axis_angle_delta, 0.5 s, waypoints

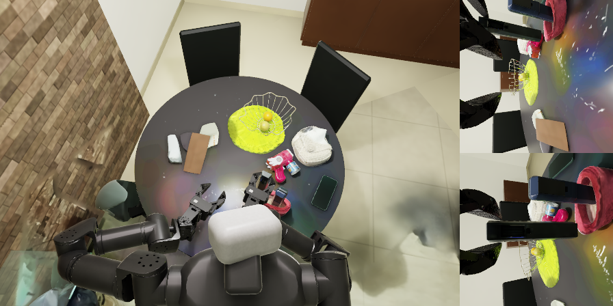R 419 -126 263, 80 -40 -45, 46 89 3, 43. L 382 79 229, 75 -44 -50, 51 86 1, 61. Camera -19 25 1364, 45 0 -89, -1 -100 0

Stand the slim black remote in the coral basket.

right position: -0.5 -0.1 -1.1; rotation: -0.96 0.25 -0.17 5.6; gripper: 0.0
left position: 0.0 0.0 0.0; rotation: -0.56 0.50 -0.66 0.1; gripper: 6.2
